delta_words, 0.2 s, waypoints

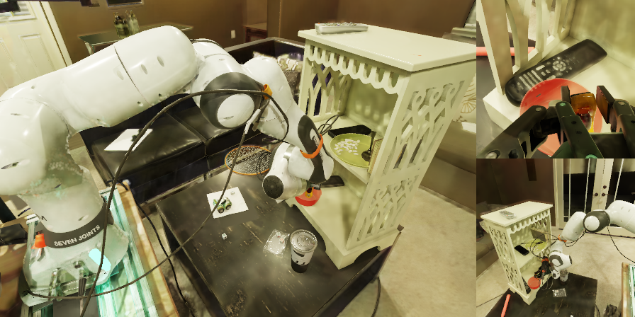R 264 688 783, 53 54 66, 82 -13 -55, 29. Camera 895, -2 58 81, 100 4 0

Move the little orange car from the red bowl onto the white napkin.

R left 21 up 24 near 4 tipaway 1 ccw 1 tipright 1 close 29
